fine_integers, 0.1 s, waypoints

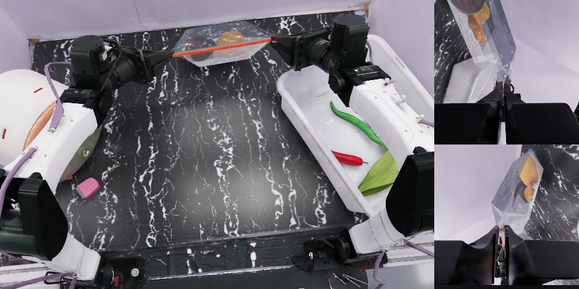R 498 -178 223, 81 38 -45, -48 -2 -88, 7. L 478 99 231, 68 -64 -35, 48 3 88, 2. Camera 17 10 825, 35 -2 -94, -9 -100 -1
49814,-17798,22284,-16470,12765,-5811,666,47789,9920,23066,16147,10728,3079,179

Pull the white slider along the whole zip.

49814,-17798,22484,-16506,12883,-6164,0,48024,10301,22866,16077,11049,3250,0
